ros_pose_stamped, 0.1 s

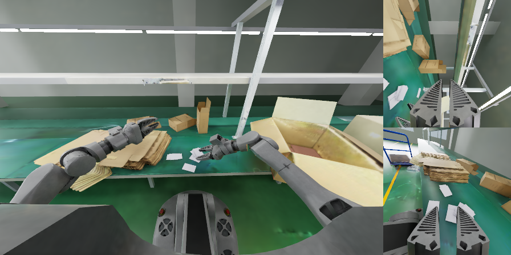R 294 -27 92, 36 71 -61, 93 -33 18, 58. L 304 224 326, 85 -53 0, 0 0 100, 23. Base. Head 0 30. Camera -236 26 609, 86 0 -51, 0 -100 0
right_pose: {position: {x: 0.2945, y: -0.0270, z: 0.0916}, orientation: {x: -0.708, y: -0.550, z: -0.401, w: 0.187}}
right_gripper: {position: 0.0583}
left_pose: {position: {x: 0.3041, y: 0.2239, z: 0.3263}, orientation: {x: 0.619, y: 0.342, z: 0.341, w: 0.620}}
left_gripper: {position: 0.0231}
base: {forward: 0.0000, left: 0.0000, turn_left: 0.000}
head: {pan: 0.000, tilt: 0.530}

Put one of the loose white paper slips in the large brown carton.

right_pose: {position: {x: 0.2690, y: -0.0119, z: 0.0848}, orientation: {x: -0.712, y: -0.539, z: -0.387, w: 0.230}}
right_gripper: {position: 0.0595}
left_pose: {position: {x: 0.3041, y: 0.2239, z: 0.3262}, orientation: {x: 0.619, y: 0.342, z: 0.341, w: 0.619}}
left_gripper: {position: 0.0245}
head: {pan: 0.000, tilt: 0.527}
